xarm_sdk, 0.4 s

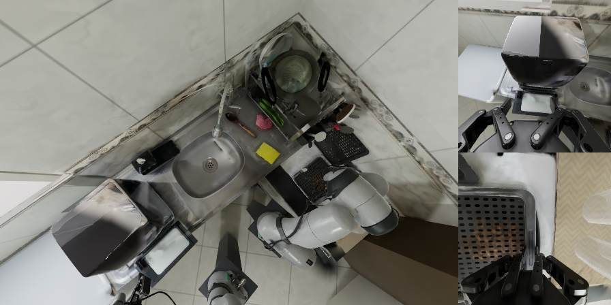R -200 -611 31, -10 4 -99, -97 20 11, 23. L 352 269 543, 51 3 -86, 1 -100 -3, 90. Camera 325 -225 1315, 11 -12 -99, -75 -66 0
right.set_servo_cartesian([-199.7, -611.2, 31.4, 173.7, 0.9, -101.9])
right.set_gripper_position(214)
left.set_servo_cartesian([351.7, 269.4, 543.3, -178.1, -30.4, -0.5])
left.set_gripper_position(850)

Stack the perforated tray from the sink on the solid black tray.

right.set_servo_cartesian([-200.2, -611.3, 31.5, 173.7, 0.9, -101.9])
right.set_gripper_position(386)
